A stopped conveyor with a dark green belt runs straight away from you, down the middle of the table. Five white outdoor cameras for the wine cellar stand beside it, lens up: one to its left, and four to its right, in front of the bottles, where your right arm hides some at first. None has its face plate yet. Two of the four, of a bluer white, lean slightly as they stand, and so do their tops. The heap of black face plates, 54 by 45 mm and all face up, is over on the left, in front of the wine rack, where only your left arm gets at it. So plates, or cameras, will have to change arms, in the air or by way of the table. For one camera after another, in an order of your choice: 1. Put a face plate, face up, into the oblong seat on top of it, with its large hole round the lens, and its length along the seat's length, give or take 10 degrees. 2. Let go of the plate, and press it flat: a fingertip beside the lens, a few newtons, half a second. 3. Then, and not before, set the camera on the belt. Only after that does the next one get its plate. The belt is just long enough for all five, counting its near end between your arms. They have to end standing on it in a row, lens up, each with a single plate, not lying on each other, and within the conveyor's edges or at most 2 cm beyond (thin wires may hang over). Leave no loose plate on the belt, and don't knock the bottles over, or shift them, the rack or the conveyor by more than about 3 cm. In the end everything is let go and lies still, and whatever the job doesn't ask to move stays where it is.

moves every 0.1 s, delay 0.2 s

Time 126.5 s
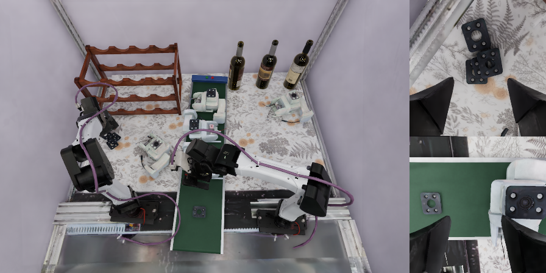C562 R490710314444583504505499600070 L382728378462583541574501567074

R511528456500504518500
R510529463500504516500
R496516477500504516500
R485507487501503515500
R475492497501503515500
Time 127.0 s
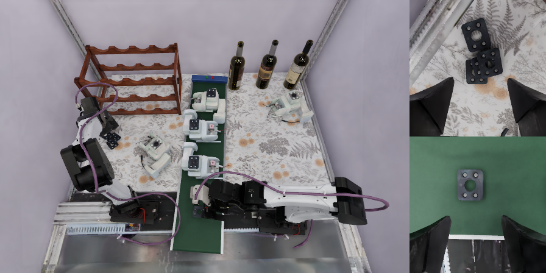C562 R502727292436576501502501600070 L382728378462583541574501567074

R473484500501503514500
R478484500501502511500
R484487500501502508500
R489489499501502506500
R491490499500502505500
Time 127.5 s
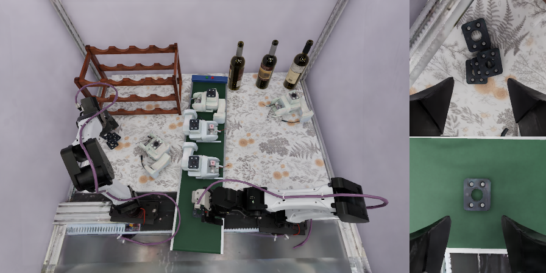C562 R498728290428570502503500600070 L382728378462583541574501567074

R492491498500502505500
R492491498500501504500
R493492499500501504500
R495493500500501503500
R496494501
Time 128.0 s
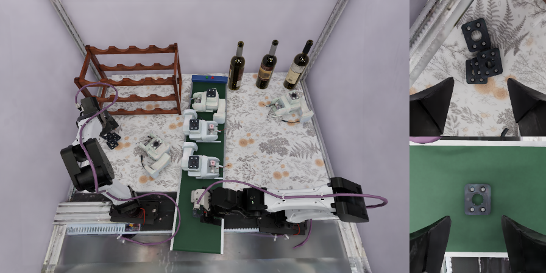C562 R496727290426567503504500600070 L382728378462583541574501567074

R497495500
R498496500
R499496500
R499496500
R499497500
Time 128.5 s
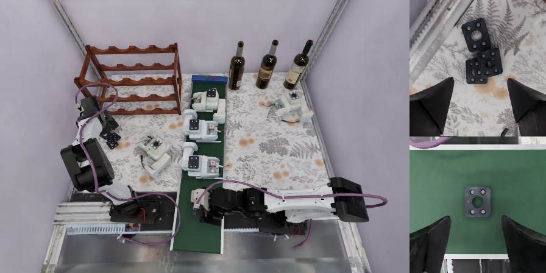C562 R496726290425566503505500600070 L382728378462583541574501567074

R499497500
R499497500
R499497500
R499498500
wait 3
R494503501501500502500
R487505502501500504500
R482516506501501504500
R480530509501502501500
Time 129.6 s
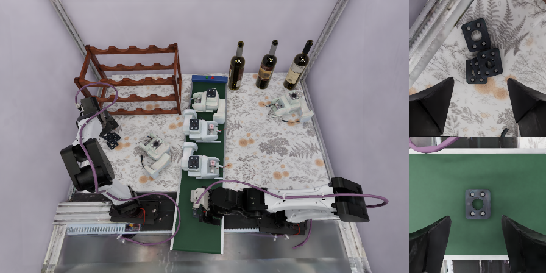C562 R494725290423564504505500600070 L382728378462583541574501567074

R487537507501501498500
R496538504500501497500
R503530501500500497500
R505524500500500497500
R506518500
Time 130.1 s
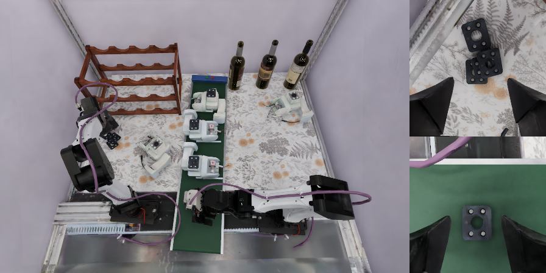C562 R488734291423564503505500600070 L382728378462583541574501567074

R507517500500500497500
R509516500500500496500
R509516500500500496500
R510516500500500496500
R510516500500500495500
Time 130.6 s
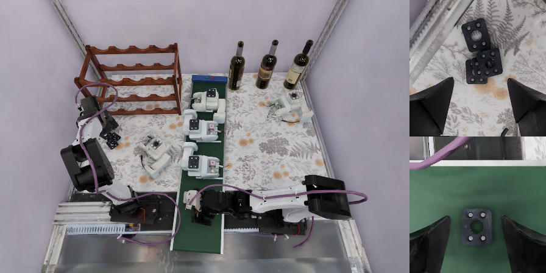C562 R487734291422563504505500600070 L382728378462583541574501567074

R509515500500500496500
R505509501
R503504501
hold
hold
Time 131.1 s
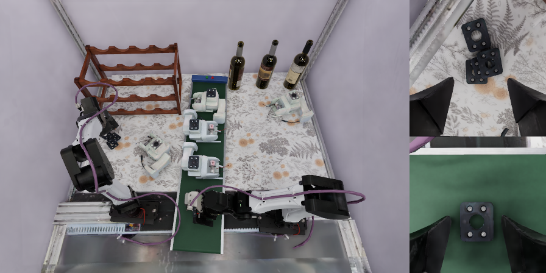C562 R489738290425566503505500600070 L382728378462583541574501567074

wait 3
R501503500
R501504500500500498500
R501504500500500498494
R502504500500500498494
R502504500500500498487
R502504500500500498487
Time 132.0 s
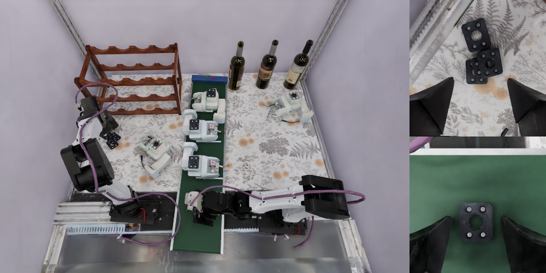C562 R489738291424565504505500600064 L382728378462583541574501567074

R502504500500500498487
R502504500500500498487
R502504500500500498487
R503504500500500498487
R503503500500500498487
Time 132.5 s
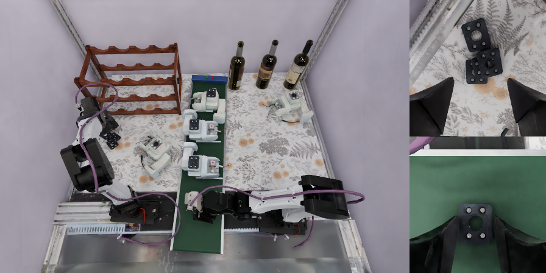C562 R489738291424565504505500600046 L382728378462583541574501567074

R503504500500500498494
R503503500500500498494
R505492499499500496494
R507481499499500495504
R512461509499502495500
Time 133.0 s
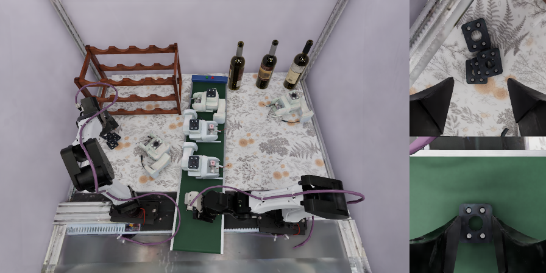C562 R489738291424565504505500600043 L382728378462583541574501567074

R514442519499503497500
R513423535500507502500
R513416546500510504500
R519420548500511503500
R524424547500510502500
